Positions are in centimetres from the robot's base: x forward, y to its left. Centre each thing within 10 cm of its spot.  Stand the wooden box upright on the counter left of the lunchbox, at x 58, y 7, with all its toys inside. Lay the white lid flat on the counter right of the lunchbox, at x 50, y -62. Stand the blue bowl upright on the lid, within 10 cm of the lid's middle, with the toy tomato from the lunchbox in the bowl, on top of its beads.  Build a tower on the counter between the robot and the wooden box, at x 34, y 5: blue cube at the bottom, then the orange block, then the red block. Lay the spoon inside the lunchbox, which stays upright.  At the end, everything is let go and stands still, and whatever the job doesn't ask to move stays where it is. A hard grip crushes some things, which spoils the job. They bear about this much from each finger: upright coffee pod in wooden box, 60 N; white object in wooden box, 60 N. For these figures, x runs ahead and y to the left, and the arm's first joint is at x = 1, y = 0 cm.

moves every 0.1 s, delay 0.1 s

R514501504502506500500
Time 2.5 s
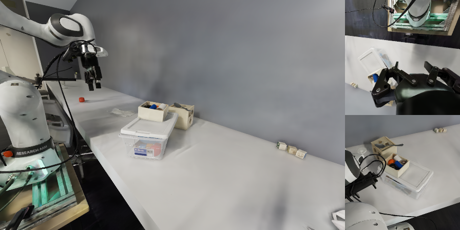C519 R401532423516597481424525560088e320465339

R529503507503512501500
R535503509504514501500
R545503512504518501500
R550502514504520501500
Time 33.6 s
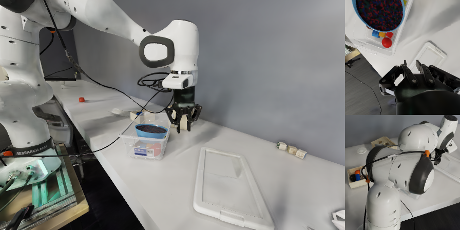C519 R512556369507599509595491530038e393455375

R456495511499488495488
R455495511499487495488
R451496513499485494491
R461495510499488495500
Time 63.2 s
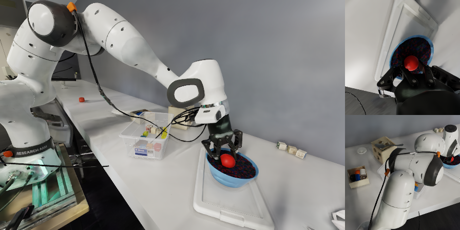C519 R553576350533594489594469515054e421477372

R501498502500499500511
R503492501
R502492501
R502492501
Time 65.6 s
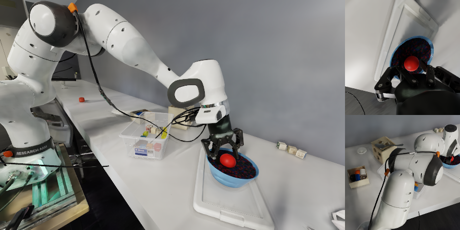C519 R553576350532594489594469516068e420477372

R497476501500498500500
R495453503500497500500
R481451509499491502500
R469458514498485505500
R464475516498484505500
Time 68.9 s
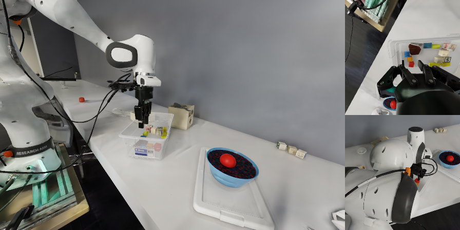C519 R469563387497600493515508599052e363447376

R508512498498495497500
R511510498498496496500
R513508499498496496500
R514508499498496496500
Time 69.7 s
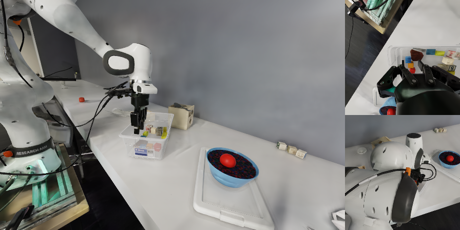C519 R465569387495600492511508599052e363447376

R518501500498497495500
R518500500498497496500
R519499500498497496500
R519499500498497496500
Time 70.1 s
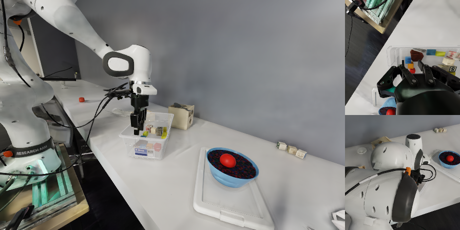C519 R466569387496600492510509599052e364448376

R516499500498498497500
R513499500
R509499500
R506499499
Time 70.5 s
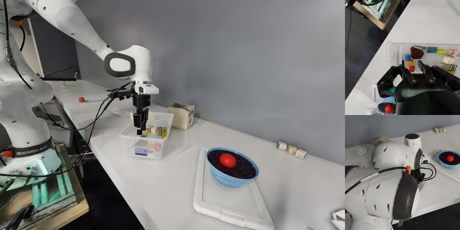C519 R468569387499600490508510599052e365448376

R503500499
hold
R499499498
R498499498
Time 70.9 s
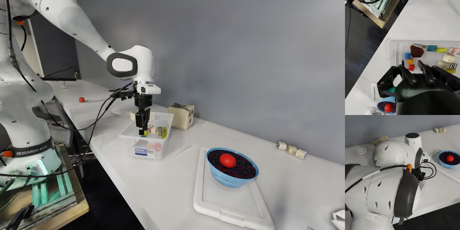C519 R470570387499600490508510599052e366448376

R498499499
R498499499
R498499500
R498499500
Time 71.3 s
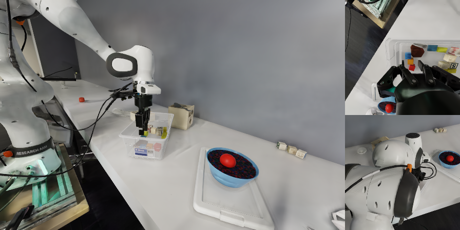C519 R470570387499600490509510599052e366448376

R498499500
R498499499
R498499499
R498499499
R498499500
R498499500
R498499500
R498499500
R497513498501499500500
R496525497502498500500
R496533496503498500500
R499530497503498499500
R502529497502498499500
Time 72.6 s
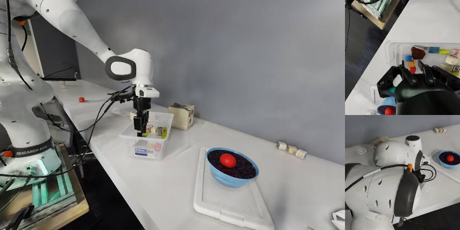C519 R468574386498600490509510599052e367448376

R504526498502498499500
R505525498502498498500
R506523498502498498500
R506521498502498498500
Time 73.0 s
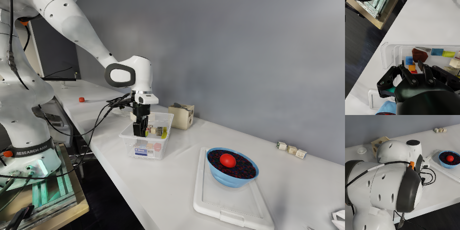C519 R468579386498600491509509599052e371448377

R505519497
R505517497
R505517497
R505517497
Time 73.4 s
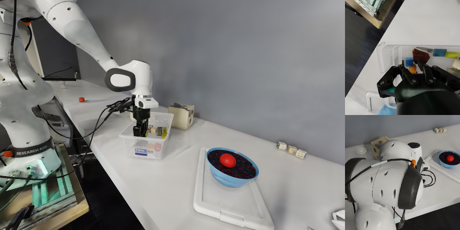C519 R468583386498600492509509599052e373449377

R505514497
R505511498
R505509498
R505507498
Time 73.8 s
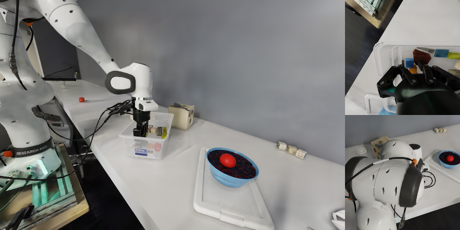C519 R468585386498600492509508599052e375449377

R505507498501498499460
R505507498501498499460
R504507498501498499460
R502505499500499499461
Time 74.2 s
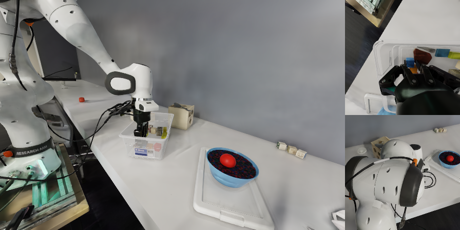C519 R469586385499600492507508599029e375449377

R501503500500499500471
R499503501500500500472
R499503501500500500472
R499503501500500500472
R499503501
R499503501
R499503501
R499503501
R499503501
R499503501
R499503501
R499503501
R499503501
R499503501
R499503501
R499503501
R499487501
R499472501
R499447501
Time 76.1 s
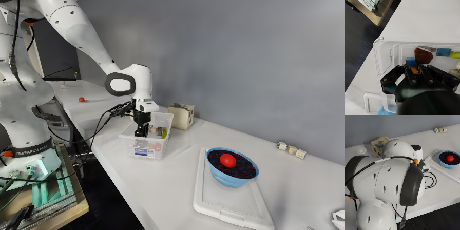C519 R469586385500600492507508599028e375449377

R498424501
R493408505500499501490
R491426507
R485427511501498501490
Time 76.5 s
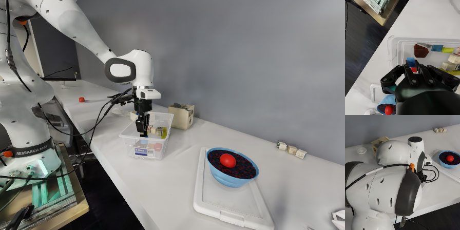C519 R471571384501600491506509599028e367448376

R475447520502494502490
R466459528502490503490
R459468535502488503490
R464477529502490503490
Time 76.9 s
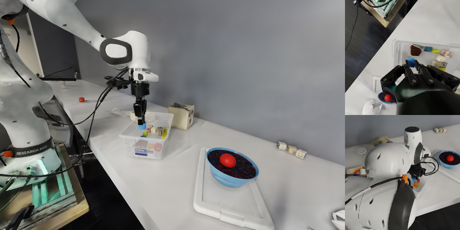C519 R467557388502600491499509600028e356447375

R460484530501490502490
R457489530501488502490
R452491534501486502490
R457491528501489502490
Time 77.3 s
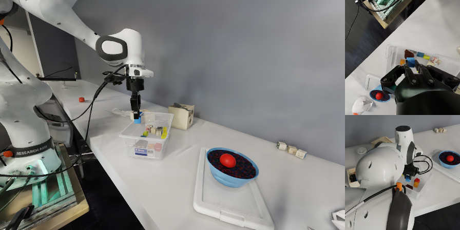C519 R460555397503600491487509599028e349448373

R456492528501489502490
R455494528501488502490
R452496532501487502490
R458496526501489502490
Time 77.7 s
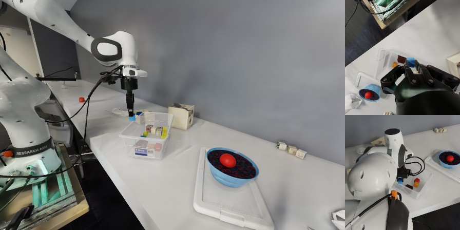C519 R451555405503600492474509596028e343449371

R458499526501490501490
R458502526501489501490
R456505529501488501490
R463503525501490500490
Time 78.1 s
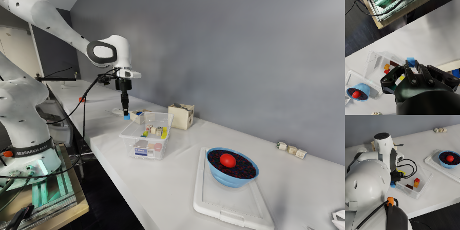C519 R440558414503600492461509592028e338450369

R465506525501491500490
R466509526502491499490
R463513530502490499490
R469510525502491499490
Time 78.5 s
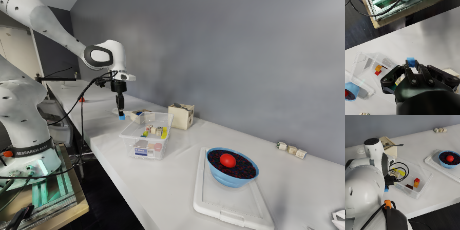C519 R431562422503600492451509587028e336451367

R468511525502491499490
R468511526502491500490
R464513529502490500490
R470510524502492500490
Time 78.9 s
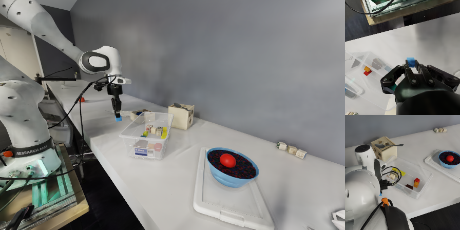C519 R424567428504600492444509582028e335451366

R470513525501492500490
R470517526501492500490
R469520528501491500490
R472518525501493501490
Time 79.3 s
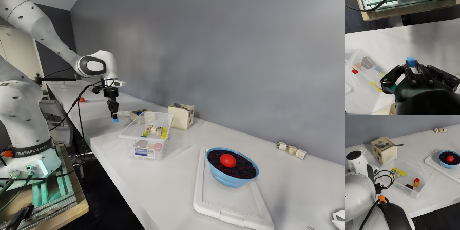C519 R416572435506600493435509576028e336451366

R479520518501496501490
R486520512
R490521509
R492519507
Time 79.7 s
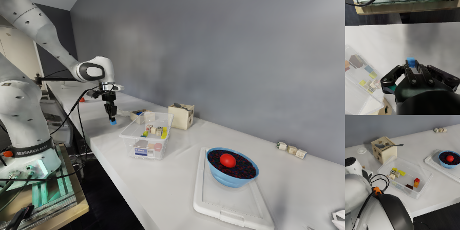C519 R411578439506600494430509571028e340450368

R492516507501502501490
R493512507
R494509506
R494508506
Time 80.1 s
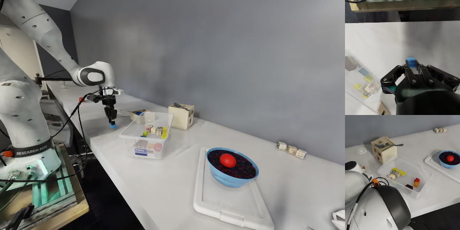C519 R410584440505600495429508570028e344449372

R495507505
R495507505
R496505504500502499490
R496502504
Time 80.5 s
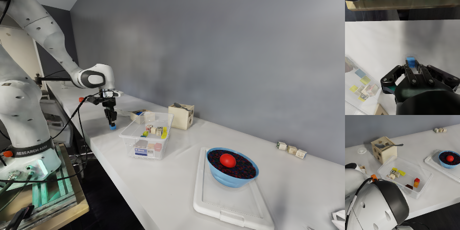C519 R409587441505600495429507570028e346448374

R497500503
R498499502
R498499501
R498499501499503500522
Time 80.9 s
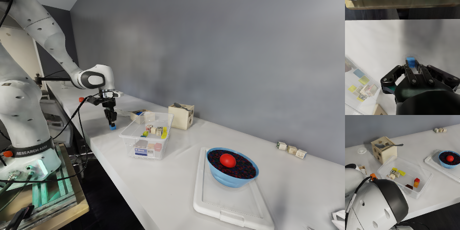C519 R409587442506600495429507570028e347448374

R498499500499502500522
R499499500499502500522
R500498500500502500514
R501498499500501500505
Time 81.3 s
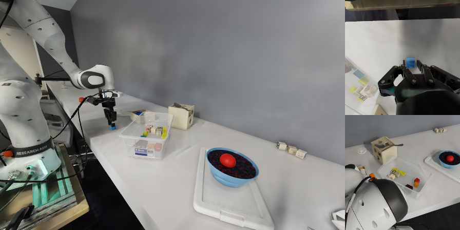C519 R408587442506600495430508571050e346448375

R501498499
R501498500
R500498500
R500498500
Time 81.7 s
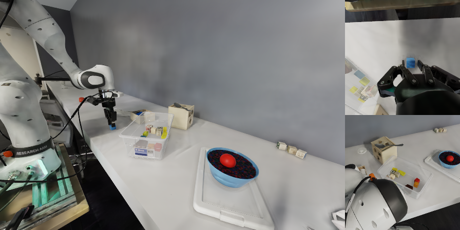C519 R409587442506600495430508571050e346448375

R499498500
R499498500
R499498500
R499498500
R500498500
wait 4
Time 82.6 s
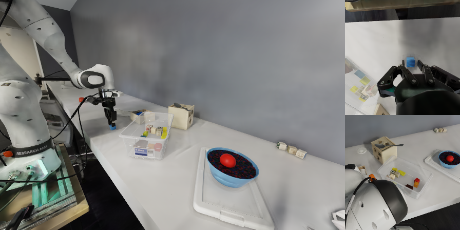C519 R409587442506600495431508571050e346448374

hold
hold
hold
hold
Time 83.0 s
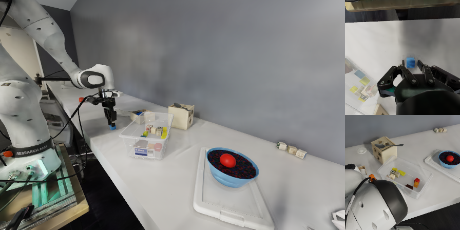C519 R409587442506600495430508571050e345448374

R501478499
R503455498500501500500
R518445488501507500500
R531443478502512499500
R538455471502514499500
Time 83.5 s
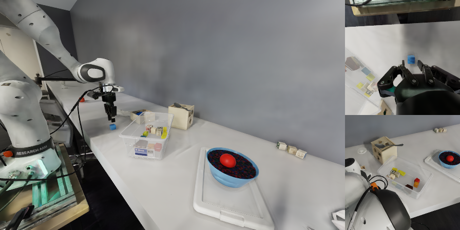C519 R411577440505600494432508573050e340449370

R540468468501514499500
R540477468500514500500
R540481469499513500500
R541482469499513500500
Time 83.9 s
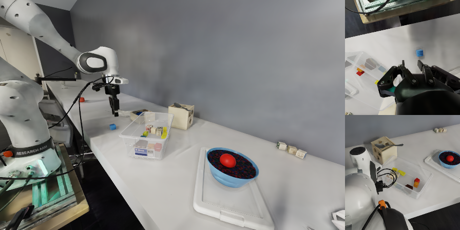C519 R422565431504600496445505584050e334451365

R542482469499513500500
R543483469499513500500
R543485468499513500500
R544488468498514500500
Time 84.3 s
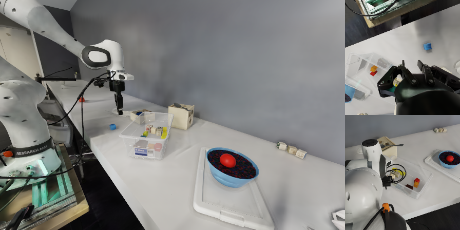C519 R433559422503600497457504590050e334451367

R545493468498514500500
R547496468498514501500
R547499468498514501500
R548502467497514502500
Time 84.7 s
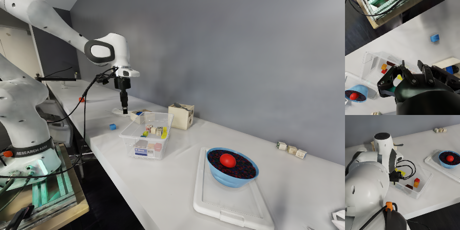C519 R442555414503600498467503594050e337450369

R549505467497514502500
R549507467497514502500
R549508467497514502500
R550509467497514501500
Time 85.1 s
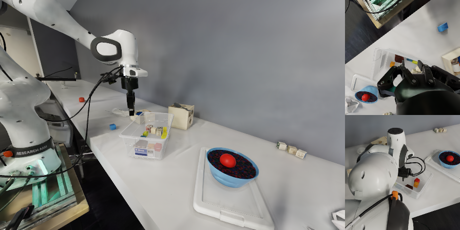C519 R454554405502600498478502598050e344448372

R550509467497515501500
R550514467497514501500
R549519468497514501500
R547522469497513501500
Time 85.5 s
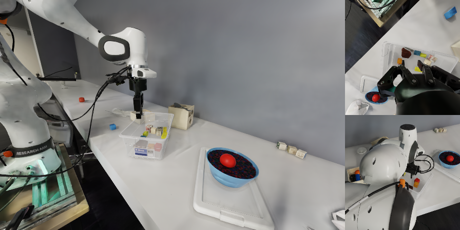C519 R466555395500600499491501600050e355447374

R538521477497510500500
R530526484497507499500
R523529490497505498500
R518531492497504498500
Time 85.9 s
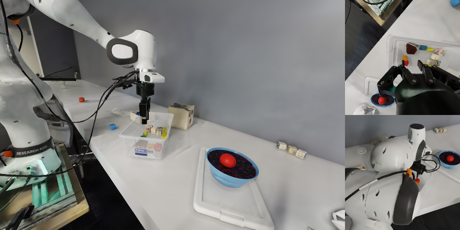C519 R473559391499600499498501600050e364448375

R516530492497504498500
R514527492497504498500
R512525492497504498500
R511523492497503498500
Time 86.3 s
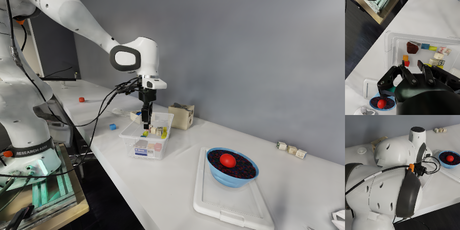C519 R474564390498600499499501600050e367448375

R511522492497503497500
R510522492497503497500
R509521492497503497500
R508519492497503498500
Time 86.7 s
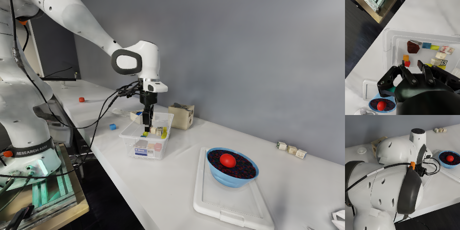C519 R475566390498600499500501600050e370448376

R507517492497502498500
R507514493497502498500
R507513493497502497500
R507512493497502497500
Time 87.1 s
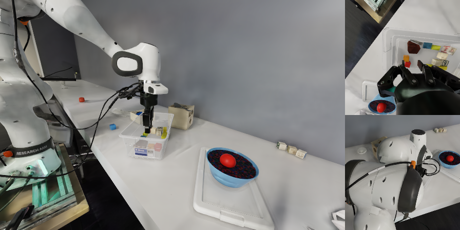C519 R475568390498600499500501600050e371448376

R507512493497502497500
R505512494498502498500
R503509497
R501505499
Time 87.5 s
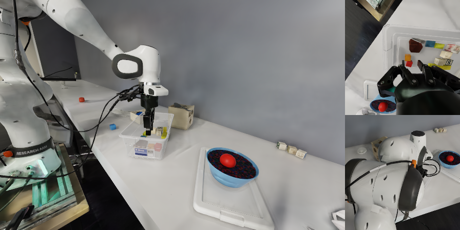C519 R477570388500600497502503600050e372449376

hold
R500498501
R500497501
R499497501
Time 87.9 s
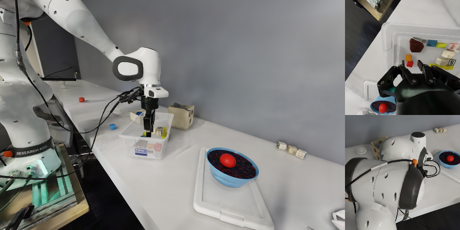C519 R477572388500600496502504600050e373449376

R499497501
R499497501
R499497501
R499498501
R499498501
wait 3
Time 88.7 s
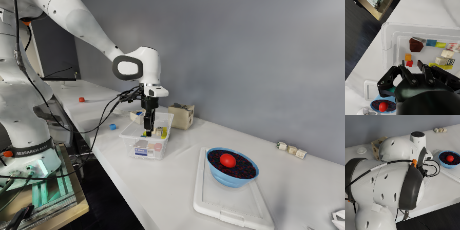C519 R478571388501600496502504600050e373449376

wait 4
R500515499
R501526499
R504534498
R507530499
R508528500
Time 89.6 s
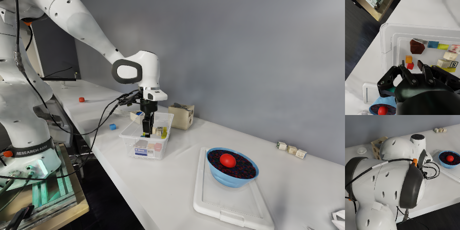C519 R476576387499600496502504600050e375449376

R509525500
R508523500
R507521500
R507519500
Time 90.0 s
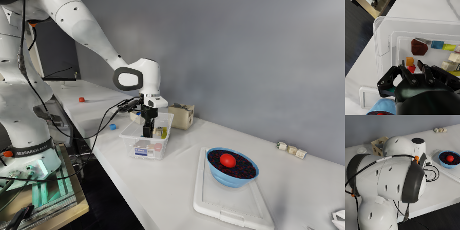C519 R477582387499600496502504600050e379450377

R507517501
R507516501
R507516501
R506516500
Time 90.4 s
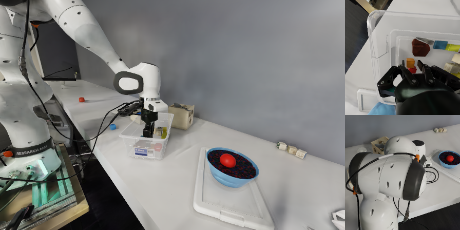C519 R477585387499600496502504600050e382451378

R506513500
R506510500
R506507501
R507506501
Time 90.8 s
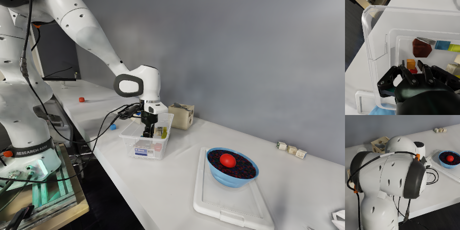C519 R477587387499600496502504600050e383451378

R505505501500500499460
R504504501499500500460
R503502500499500500460
R503500500499500500463
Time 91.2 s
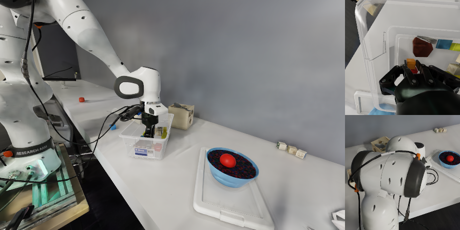C519 R478589387500600496502504600033e384452378

R503499500500500500471
R503499500500500500471
R502499500500500500471
hold
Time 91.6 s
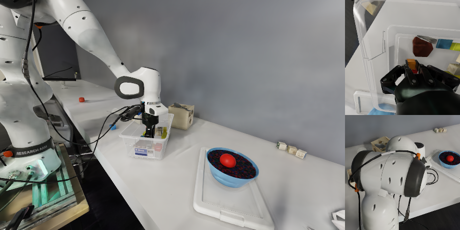C519 R478589387500600496502504600029e384452378

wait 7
R499485499
R499471499
R498449499
R496430499
